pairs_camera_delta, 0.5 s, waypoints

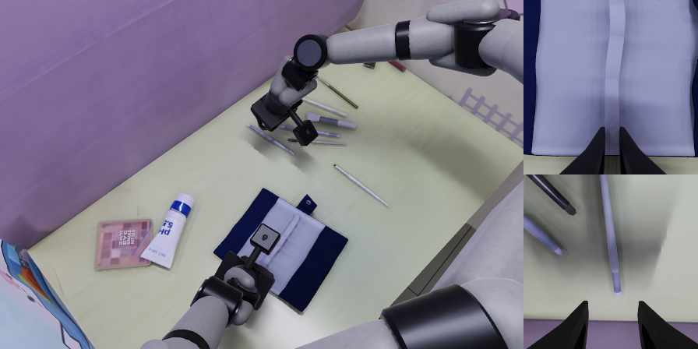R 15 -123 1028, -21 31 93, -70 61 -37, 35. L -10 199 887, 28 7 96, 83 48 -28, 10. Camera 889, 0 -51 -86

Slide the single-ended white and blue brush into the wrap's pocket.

R: position x=-23 y=+0 z=+21 rotation rx=+0.5 ry=-2.8 rz=-3.9 grip=+1 | L: position x=+1 y=+3 z=+0 rotation rx=-0.5 ry=+0.3 rz=-0.1 grip=-10
